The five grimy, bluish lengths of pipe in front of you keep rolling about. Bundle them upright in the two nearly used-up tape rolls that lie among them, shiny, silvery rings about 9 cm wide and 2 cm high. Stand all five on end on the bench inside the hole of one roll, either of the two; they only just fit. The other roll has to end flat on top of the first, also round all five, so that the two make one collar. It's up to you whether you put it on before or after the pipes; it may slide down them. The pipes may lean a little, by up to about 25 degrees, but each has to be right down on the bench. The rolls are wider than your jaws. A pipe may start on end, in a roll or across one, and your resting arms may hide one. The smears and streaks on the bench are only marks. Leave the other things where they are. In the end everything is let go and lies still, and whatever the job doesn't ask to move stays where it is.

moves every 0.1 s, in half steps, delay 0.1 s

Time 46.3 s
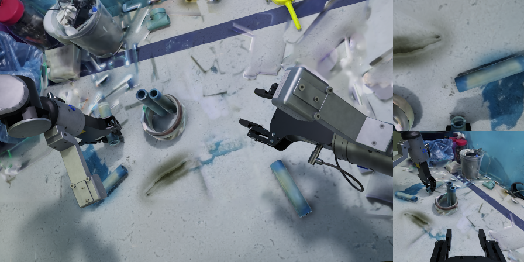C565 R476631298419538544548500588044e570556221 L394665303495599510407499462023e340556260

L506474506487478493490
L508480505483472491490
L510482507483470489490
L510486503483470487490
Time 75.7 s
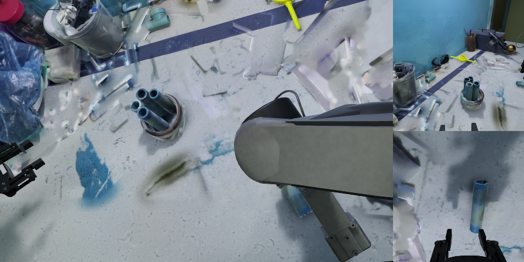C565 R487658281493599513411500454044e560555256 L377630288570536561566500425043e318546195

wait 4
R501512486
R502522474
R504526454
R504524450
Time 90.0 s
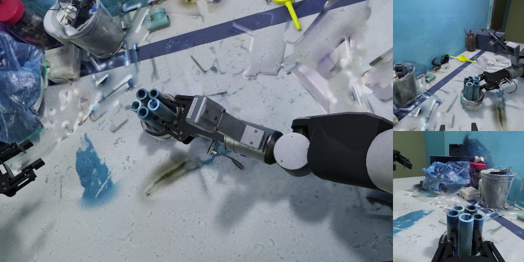C565 R429651309408506539539500592030e543591263 L377630288570536561566500425043e318546195

R539480485498502496500
R545472483498502494500
R554456480495502488510
R560448479491500481510
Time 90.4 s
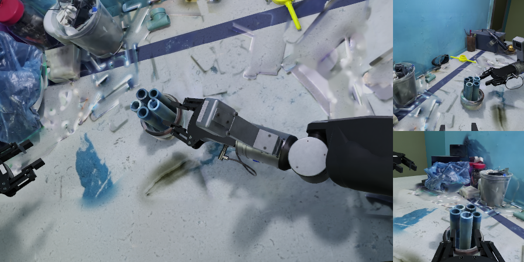C565 R436648305409510540540500592031e549585259 L377630288570536561566500425043e318546195

R566430477492500477518
R570424477490502473513
R543446489495502486508
R514472503
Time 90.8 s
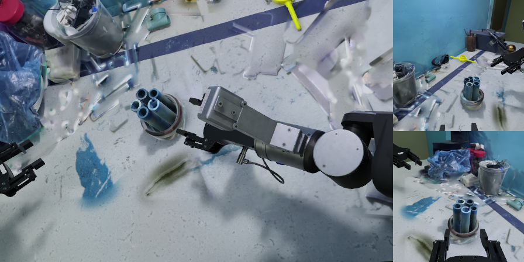C565 R448637300412528538540501592049e562570249 L377630288570536561566500425043e318546195

R502496504
hold
hold
hold
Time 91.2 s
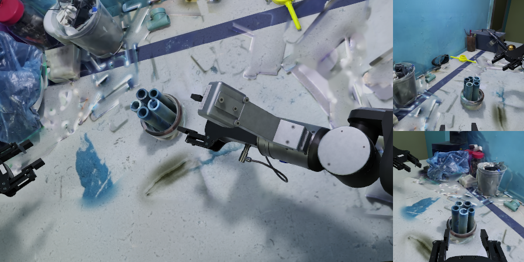C565 R449635300412528538540500592050e564568246 L377630288570536561566500425043e318546195

hold
hold
hold
hold
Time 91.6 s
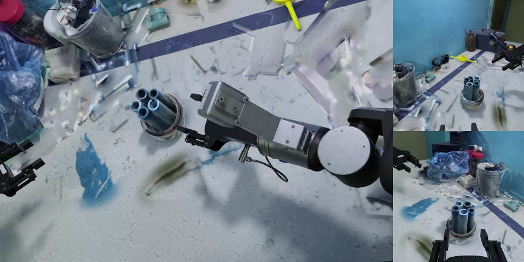C565 R449635300412528538540500592050e564568246 L377630288570536561566500425043e318546195

hold
hold
hold
hold
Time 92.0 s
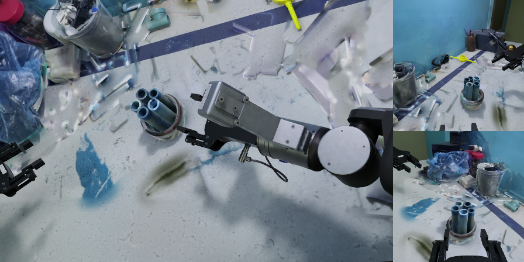C565 R449635300412528538540500592050e564568246 L377630288570536561566500425043e318546195

hold
hold
hold
hold
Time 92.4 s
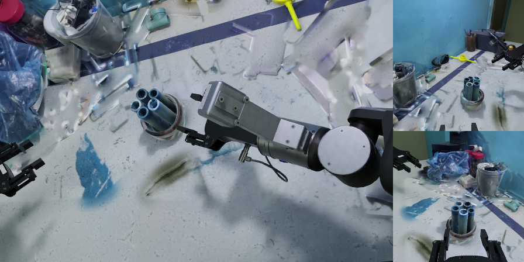C565 R449635300412528538540500592050e564568246 L377630288570536561566500425043e318546195

done
